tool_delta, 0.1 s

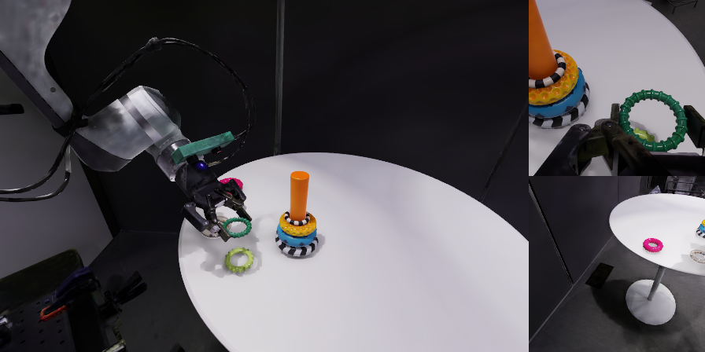R -61 325 370, 66 58 -49, -57 -4 -82, 64. Camera 428, -1 48 88, 100 2 0

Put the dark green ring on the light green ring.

R465496520502501503460
